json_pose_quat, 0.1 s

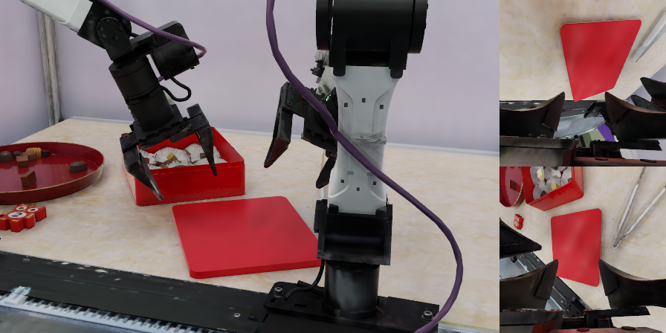R 236 -182 113, 40 62 -68, 45 -78 -44, 86. L 182 -21 95, 28 -28 -92, 45 -80 39, 86. Camera -683 -397 435, 90 28 -32, 30 -95 0
{"right": {"position": [0.236, -0.182, 0.113], "rotation": [0.293, -0.902, -0.159, -0.275], "gripper": 0.086}, "left": {"position": [0.182, -0.021, 0.095], "rotation": [0.178, 0.944, 0.257, 0.101], "gripper": 0.086}}

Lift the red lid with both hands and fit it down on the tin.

{"right": {"position": [0.237, -0.183, 0.096], "rotation": [0.292, -0.903, -0.160, -0.273]}, "left": {"position": [0.189, -0.025, 0.091], "rotation": [0.192, 0.935, 0.272, 0.121]}}
